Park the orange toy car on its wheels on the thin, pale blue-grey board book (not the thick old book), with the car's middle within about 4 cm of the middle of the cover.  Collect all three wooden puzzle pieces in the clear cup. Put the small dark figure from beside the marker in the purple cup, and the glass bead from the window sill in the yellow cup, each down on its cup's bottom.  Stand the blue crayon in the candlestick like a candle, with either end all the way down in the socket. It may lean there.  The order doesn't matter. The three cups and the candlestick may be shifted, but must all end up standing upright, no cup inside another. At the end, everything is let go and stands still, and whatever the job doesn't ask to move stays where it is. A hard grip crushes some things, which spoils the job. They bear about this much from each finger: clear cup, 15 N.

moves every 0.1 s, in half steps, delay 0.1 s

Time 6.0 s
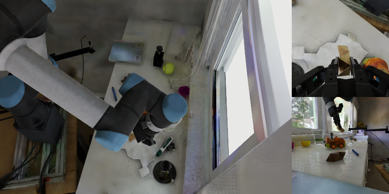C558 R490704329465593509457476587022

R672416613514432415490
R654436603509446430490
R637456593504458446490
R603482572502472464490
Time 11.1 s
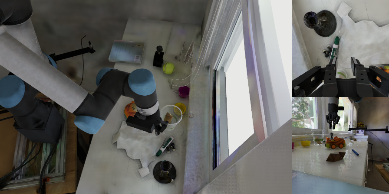C558 R501706328515597483409520535029

R346530333414438508500
R346534333413440514500
R348538334412444520516
R349542336411446524516
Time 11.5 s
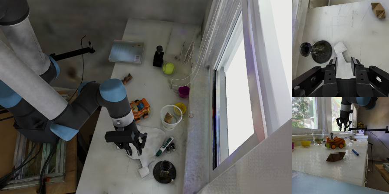C558 R484710307522587455403525501029

R358548342415454524516
R365552350421460526515
R384556366436470523500
R401560380449478520500
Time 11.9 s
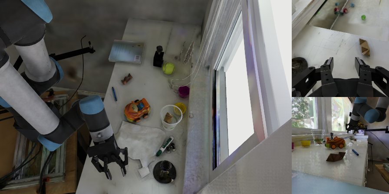C558 R468716288527569433404512475045

R428556409466486513500
R453552433480492508500
R472538457489496506500
R485524474495498503500
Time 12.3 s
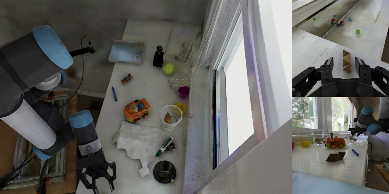C558 R458723276528559424406501467045

R493514486
R498506491
R499502496
hold
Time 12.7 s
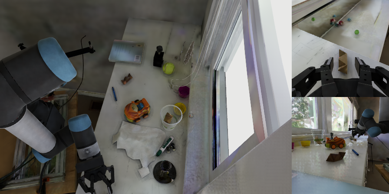C558 R457725274528558423406500466045

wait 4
R508518492498502500500
R514536483498504500500
R515546479
R513550478
R510538484
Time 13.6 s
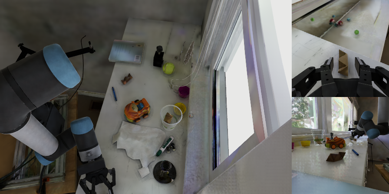C558 R458728272527557423406500467045

R506526491
R503514495500500500460
R503508497500500500460
R500504498500500500460
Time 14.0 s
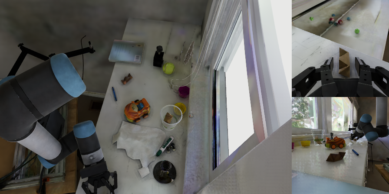C558 R459732270527557422405500467044

R500502498500500500460
R500500500500500500472
R500500500502500500479
R500500500502500500479
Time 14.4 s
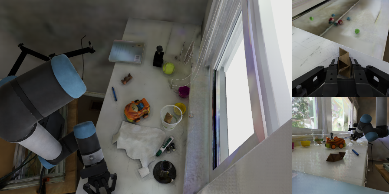C558 R459732270527557422405500467021

R500500502502500500479
hold
hold
hold
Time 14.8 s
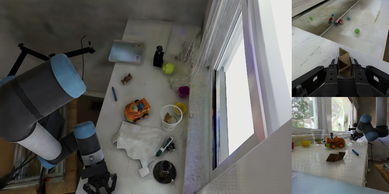C558 R459732270527557422405500467021

R505478507
R508456512
R537428547513508495490
R563408579524514491490
R590396614542526485490
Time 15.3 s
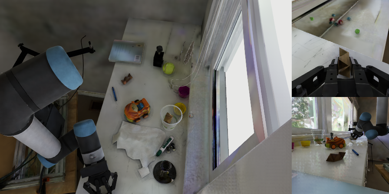C558 R461728271526559423405501468021

R609392640558534480490
R621392657566544478490
R627392669572550479490
R631394678576556482490
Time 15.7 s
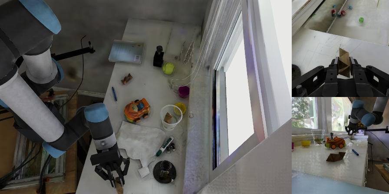C558 R473717285522572435403513482021

R636394685577562484490
R638396692578566488490
R641398697577570492490
R641402697575572496490
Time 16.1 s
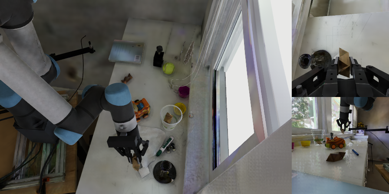C558 R489707305515588455403522510021

R640408694571572501490
R635420687566568506490
R632432682561564509490
R620454663549550511490
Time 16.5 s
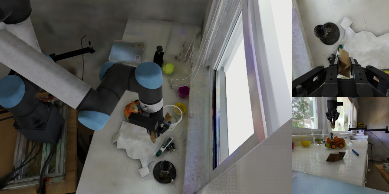C558 R506697328506598481411514544021

R609472647537540510490
R582496612523526507490
R560514581513516505490
R538518551506508501490
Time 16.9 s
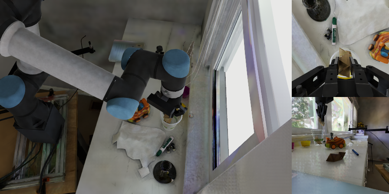C558 R519693345500600498420502560021

R522516529
R513510517
R508504510
R505502505
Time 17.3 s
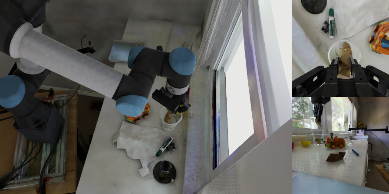C558 R522695349500600500422500563021

R505500505
hold
hold
hold
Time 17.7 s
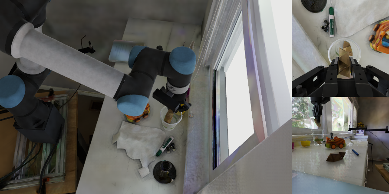C558 R523695350500600500422500563021

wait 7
R498518500
R498538502
R498564502
R498584502
R498596502
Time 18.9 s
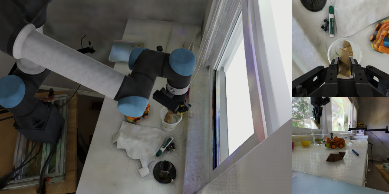C558 R523698350500600500422501562021

R498602502
R498590502
R498576502
R498554502502500502514
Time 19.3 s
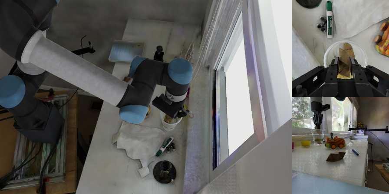C558 R523709350500600500422501562021

R498536502502500502508
R498522502502500502508
R498514502502500500508
R496508501
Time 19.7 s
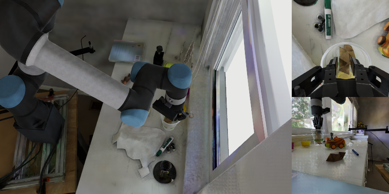C558 R523713350500600500422500562028

R498506502
R498504500
hold
hold
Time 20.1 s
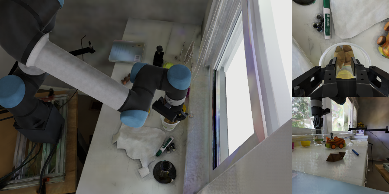C558 R523715351500600501422500562029

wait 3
R500474500
R500448500
R488422510498504500500
R476398517498506500500
R429412546498522500540
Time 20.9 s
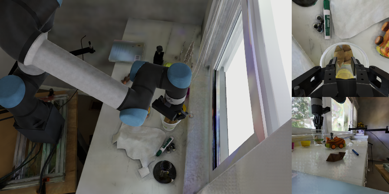C558 R522711351499600501422499563029

R388430574498538500540
R354472595498550500540
R333506609500558500540
R345542599500556500540
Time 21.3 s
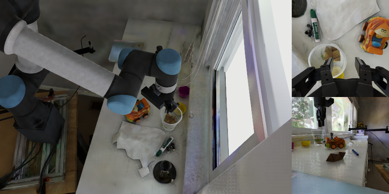C558 R511703358499600500431499572053

R364566587500550500525
R402570563498536498516
R435568543498524498515
R463548527498514498500
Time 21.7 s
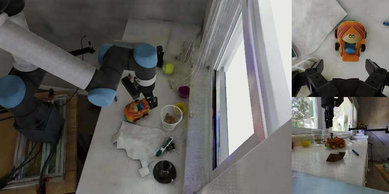C558 R494710368499600500448499585085

R481530514500508498500
R490514508
R495506505
R497502503
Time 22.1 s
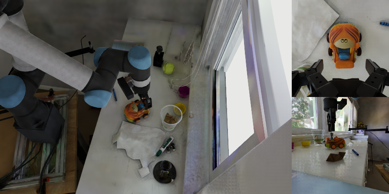C558 R491714370500600500452500588085

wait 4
R502516502
R502534502
R502556502
R500574500
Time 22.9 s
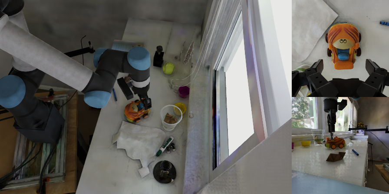C558 R491716371500600500452500588085

R500572500
R500566500
R500546500500500502460
R500532500500500502460
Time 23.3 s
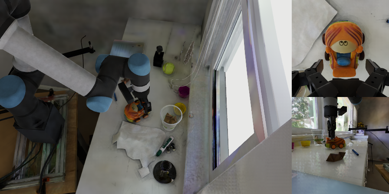C558 R491724371500600500452500588085

R498518500500498502460
R498512500500498502460
R498508500500498500460
R498500502500500502460
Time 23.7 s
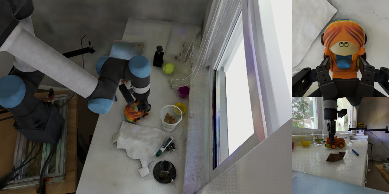C558 R491726371500600500452500588056

R498502500500500502460
R496502499500500502460
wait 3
R497480503
R497460505
R492442535
